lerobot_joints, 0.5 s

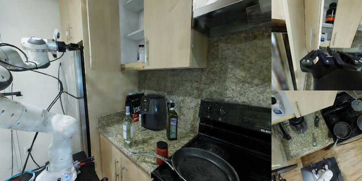R joints 27 -57 29 -122 -53 123 -115, 231 294 756, 100 -5 5, -5 -100 4, 32. Camera -39 -740 550, 61 78 -14, 79 -62 -2
{"j1.pos": 26.6, "j2.pos": -56.5, "j3.pos": 29.0, "j4.pos": -122.0, "j5.pos": -53.2, "j6.pos": 123.0, "j7.pos": -115.3, "grip.pos": 36}

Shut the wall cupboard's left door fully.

{"j1.pos": 18.9, "j2.pos": -45.9, "j3.pos": 35.3, "j4.pos": -111.0, "j5.pos": -51.9, "j6.pos": 120.1, "j7.pos": -112.2, "grip.pos": 36}
